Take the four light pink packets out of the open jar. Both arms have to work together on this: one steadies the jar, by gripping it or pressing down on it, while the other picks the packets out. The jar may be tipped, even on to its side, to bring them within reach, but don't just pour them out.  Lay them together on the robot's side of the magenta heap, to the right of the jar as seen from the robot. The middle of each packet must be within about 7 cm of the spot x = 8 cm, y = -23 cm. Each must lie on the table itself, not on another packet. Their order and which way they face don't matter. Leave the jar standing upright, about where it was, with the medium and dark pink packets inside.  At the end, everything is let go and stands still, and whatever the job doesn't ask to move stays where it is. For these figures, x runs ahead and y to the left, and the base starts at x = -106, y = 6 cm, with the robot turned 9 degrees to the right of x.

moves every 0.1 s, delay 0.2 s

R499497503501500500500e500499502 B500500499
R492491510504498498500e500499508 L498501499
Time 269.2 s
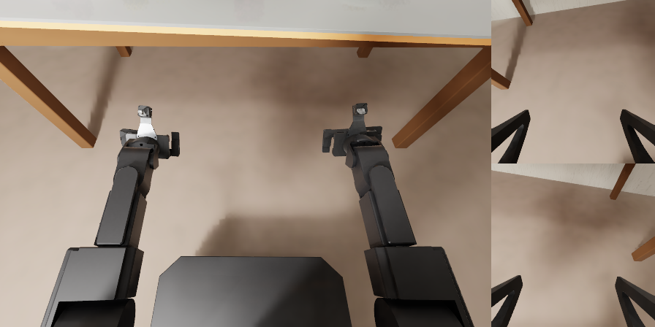C561 R574630351509553584599486498099e580607234 L435633349489556582599515504099e432607232

R486477522509496496500e500498517 L498501499
R478461534514495494500e501495528 L498501498
R470446542518493492500e501493536 L499501498
R463435545522491489500e502490543
R459422546526491488500e503485548
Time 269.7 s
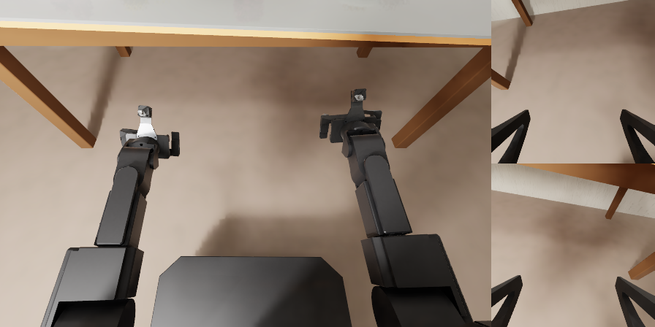C561 R569617360509537592598481498099e580606241 L435633349489556582599515504099e432607232

R453411542529490486500e504480553
R445399535534488484500e504475556
R437391524537486482500e503469558
R430388510540486480500e503463560
R425387493543485478500e503456560
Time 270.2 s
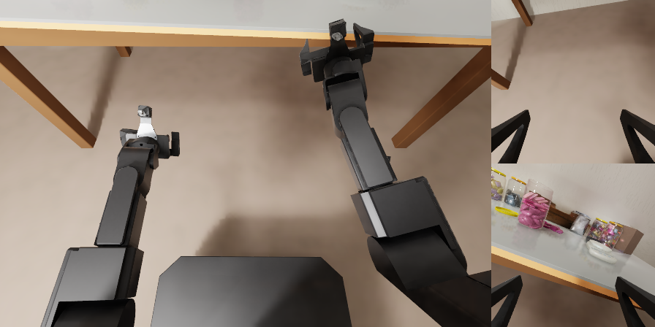C561 R546568380495480598592460497099e580597265 L435633349489556582599515504099e432607232

R418394476545484476500e503449558
R417405459547483474500e502443555
R416424445548482471500e501437550
R421444434549482470500e501433544
R428469429549483468500e501428538
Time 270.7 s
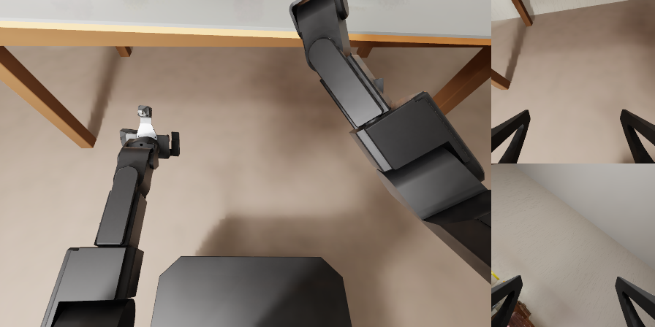C561 R508511365453424544575439474099e581573293 L435633349489556582599515504099e432607232

R437493430548484466500e501426532
R450516437548484463500e501424524
R467533449547485462500e500424517
R484545466545488461500e500425510
R501553482543490460500e500427504
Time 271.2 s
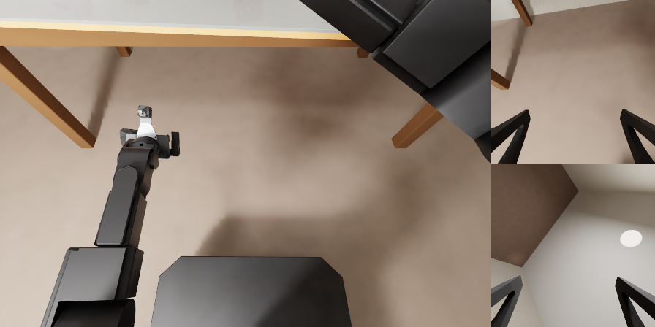C561 R476501325416464459554444437099e580537310 L435633349489556582599515504099e432607232

R517553499540491461500e500430498
R530548514538493461500e498434494
R541541527536495462500e498439490
R550529534532497464500e499444486
R554518539529500466500e500450484
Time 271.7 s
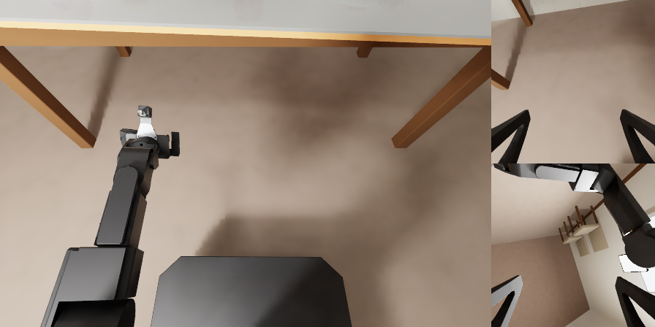C561 R481526317437559450542472414099e579503311 L435633349489556582599515504099e432607232

R555507539525501470500e500456484
R553499536522501474500e500463484
R548495533519502477500e500469485
R540492526514503482500e500476488
R531492520510503487500e500483491
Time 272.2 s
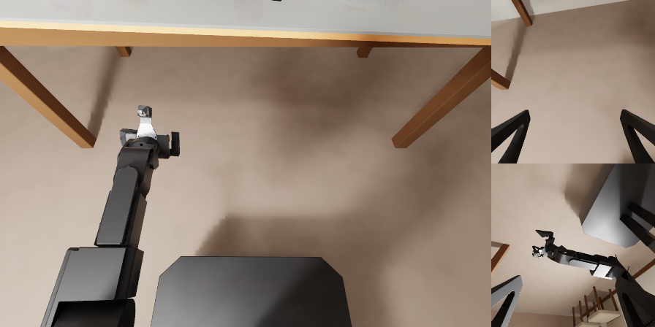C561 R506532332483598487538494408099e579481304 L435633349489556582599515504099e432607232

R520494514506503492500e501490494
R511498510503503496500e501496498
R506500507501503499500
R505501506
R504500506
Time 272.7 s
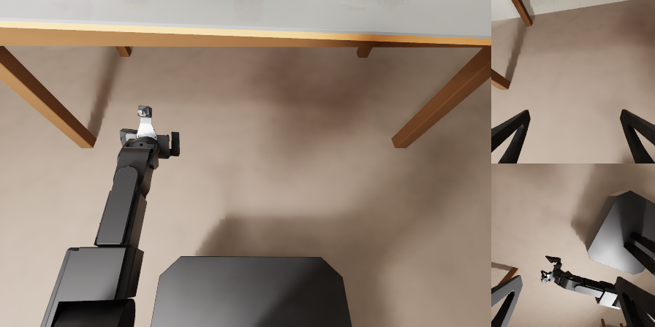C561 R515529337499600499536500407099e578474300 L435633349489556582599515504099e432607232

R505500506
R504500506
R503500504
R502500502
R502500501
hold
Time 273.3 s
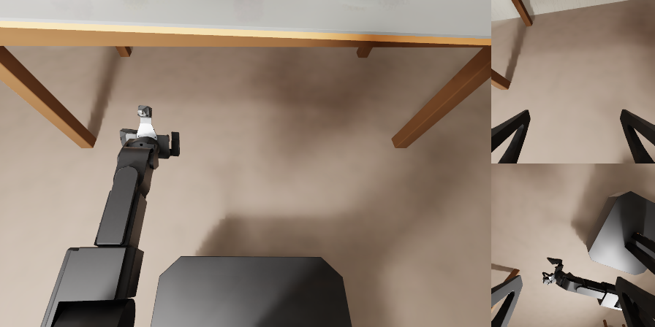C561 R516529338499600500535500406099e578474300 L435633349489556582599515504099e432607232

hold
L502493504502501500500e498499503
L510475515507503499500e493497510
L522450527514507498500e486493520
L534418540521512498500e477488533
L544392542527515498500e471482543
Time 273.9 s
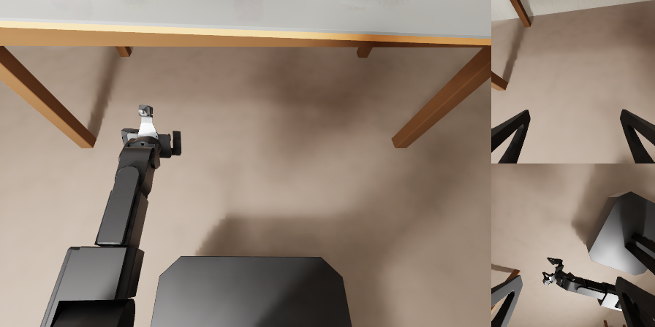C561 R517529339500600500535500406099e579474300 L438631351492553584599512502099e431606235

L556382532529518497500e468476547
L567383515528522495500e466470548
L572387497527524495500e464464548
L571396479524525496500e463458547
L570411463519527496500e464453543
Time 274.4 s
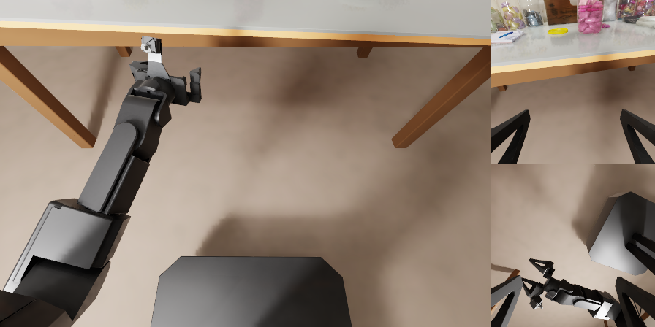C561 R517529339500600500535500406099e579474300 L464582366521512597598505478099e418596254

L563429452514526496500e466450538
L553448445510525498500e468448532
L542465442505523499500e470449525
L529479445501519500500e473451519
L520488449499516501500e477455514
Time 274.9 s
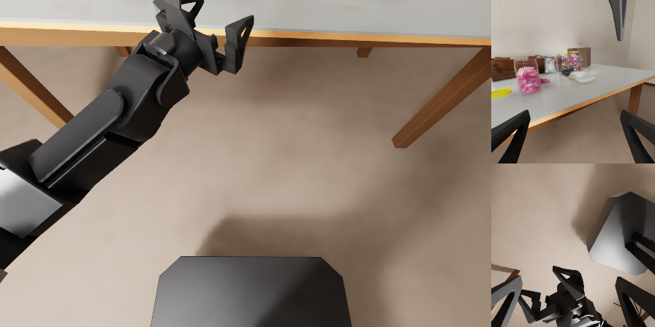C561 R517529339500600500535500406099e579474300 L495547347559485580581504441099e402574273

L512495456497513502500e480460509
L505499464496510502500e484467505
L501500473497506502500e487475502
L500500483498504502500e492484501
L500499491e496492500
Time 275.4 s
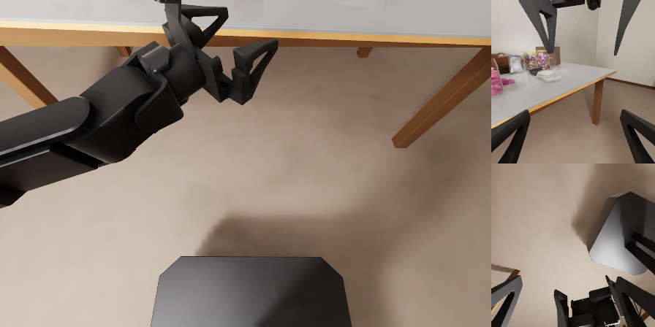C561 R517529339500600500535500406099e579474300 L502544328575489566566500425099e393556279

L498497498
L498498499
L498498499
L498497499
L498497499
L499498499
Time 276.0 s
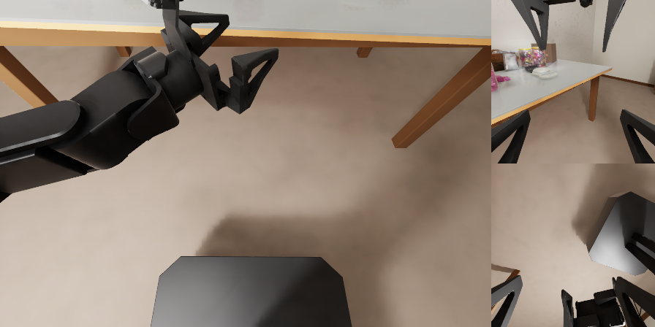C561 R517529339500600500535500406099e579474300 L502544325576491564564499423099e392553280

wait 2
B505499501
B510498502
B514497502
B518496503
B520496503
B521496503
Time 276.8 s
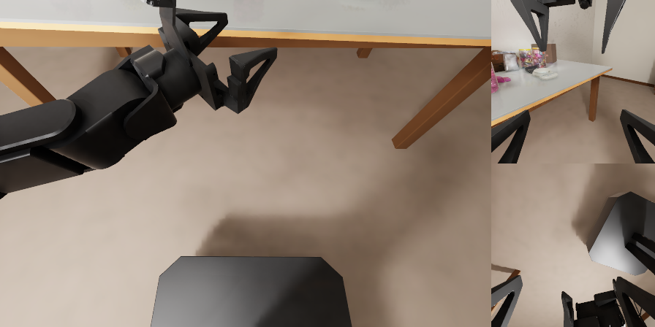C561 R517529339500600500535500406099e579474301 L502543325576491564564500423099e392552279

B521496504
B521495504
B521495504
B521495504
B521495504
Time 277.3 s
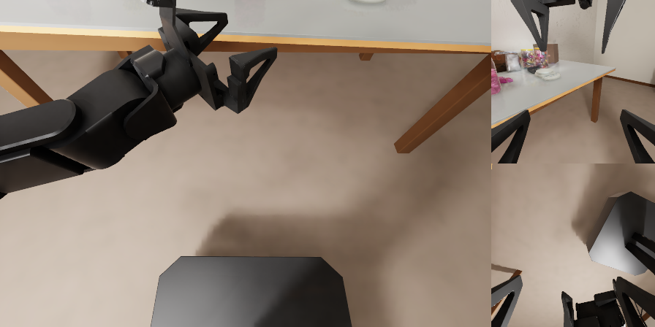C561 R516527340500600500535500406099e578471301 L502541325576491564564500423099e391550280

B521495503
B521495503
B520495504
B520495504
B520496504
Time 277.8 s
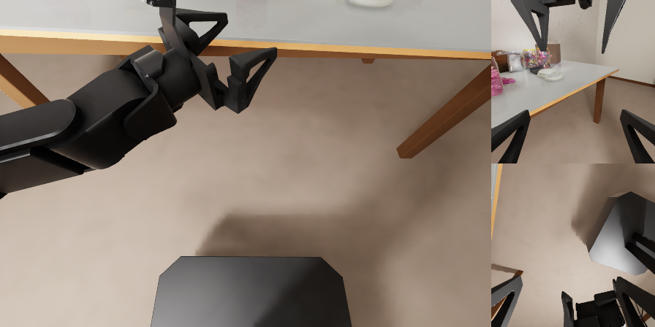C561 R515528339500600500534500406099e577473300 L501542325577491564564500423099e390551280

B520496504
B521496504
B521495503
B521495503
B521495504
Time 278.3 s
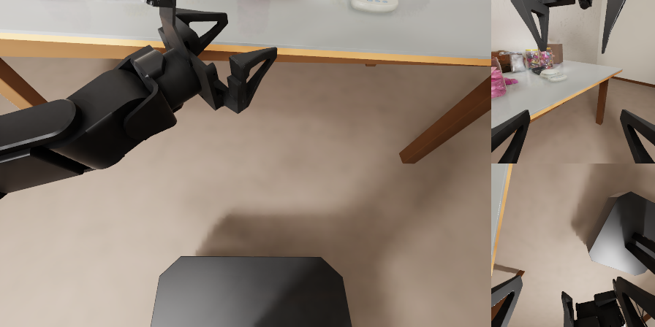C561 R514529342500600500535500406099e576474303 L500543328576491564564500423099e389552282

B521495504
B521495504
B520495503
B520495503
B520495503
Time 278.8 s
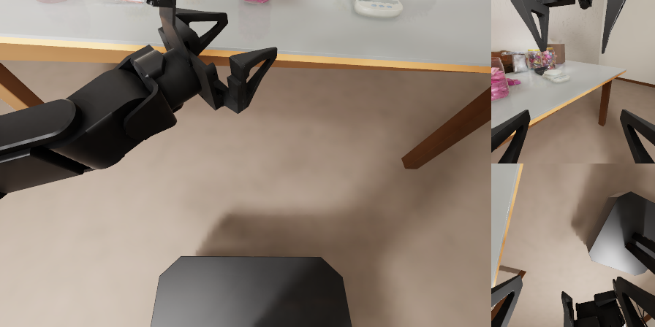C561 R516528337500600500533500406099e578473298 L501542323577491563563500422099e390551280

B521496504
B521496504
B521496504
B521495504
B521495504
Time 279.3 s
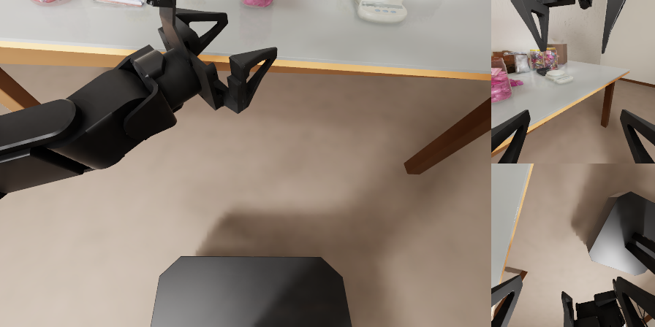C561 R516529338500600500535500406099e578474300 L502544324576491564564500423099e391553279

B520495503
B520495503
B520495504
B521495504
B521495504
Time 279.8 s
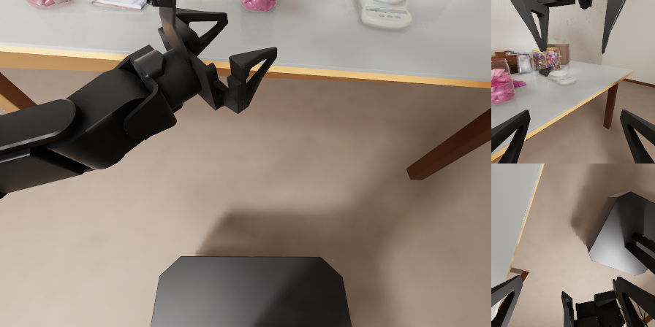C561 R517529338500600500535500406099e579473300 L503543324576491564564500423099e392552278

B521495504
B521495503
B521495503
B521495504
B520495504
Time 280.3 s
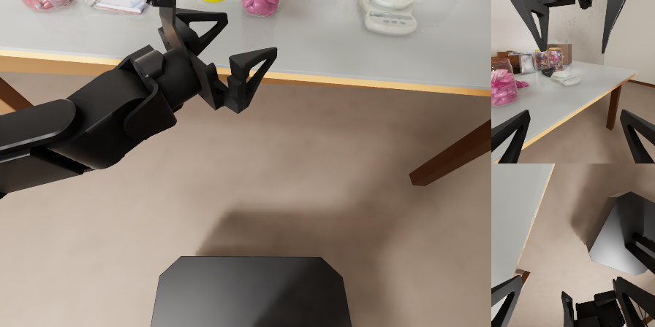C561 R519528335500600500534500406099e581473296 L504543321577491563564500423099e393552276

B520496504
B520496504
B520496503
B521495503
B521495503
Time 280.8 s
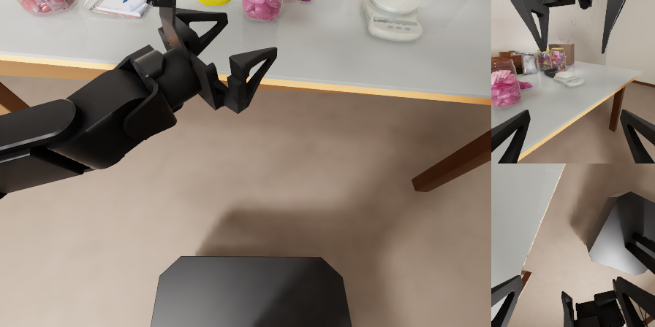C560 R518528340500600500533500406099e579472300 L503542326578491563563500422099e392551282

B521495504
B521495504
B521495504
B521495504
B520495504
